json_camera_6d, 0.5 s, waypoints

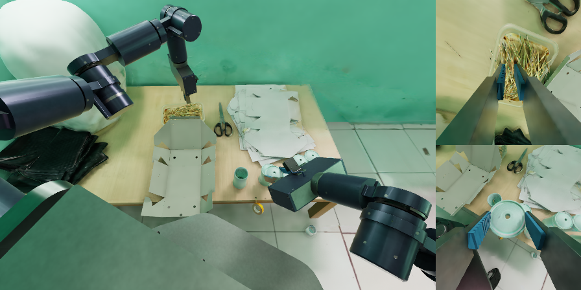R 162 83 587, -33 0 94, 86 -42 30, 46. L -124 -185 837, 3 58 81, 43 72 -54, 13. Base. Head 28 55. Camera 700, 0 -57 -82
{"right": {"position": [0.162, 0.083, 0.587], "rotation": [-0.397, -0.907, -0.138, 0.856, -0.420, 0.302], "gripper": 0.046}, "left": {"position": [-0.124, -0.185, 0.837], "rotation": [0.901, -0.367, 0.230, 0.432, 0.724, -0.537], "gripper": 0.013}, "base": [0.000, 0.000, 0.000], "head": [0.489, 0.959]}

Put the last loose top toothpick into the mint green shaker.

{"right": {"position": [0.163, 0.083, 0.587], "rotation": [-0.396, -0.907, -0.139, 0.856, -0.420, 0.302], "gripper": 0.003}, "left": {"position": [-0.138, -0.190, 0.844], "rotation": [0.886, -0.376, 0.273, 0.464, 0.725, -0.509], "gripper": 0.013}, "base": [0.000, 0.000, 0.000], "head": [0.486, 0.958]}
